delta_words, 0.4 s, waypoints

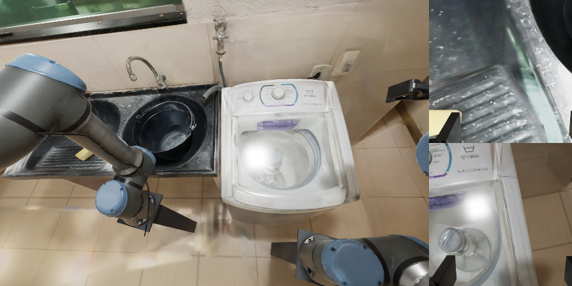R 426 397 305, 11 88 47, 97 0 -23, 88. L -759 686 474, 20 94 27, 92 -8 -39, 87. Camera 819, -11 87 48, 99 13 0

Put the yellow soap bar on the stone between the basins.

L left 113 down 92 near 16 tipnear 4 cw 3 open 1
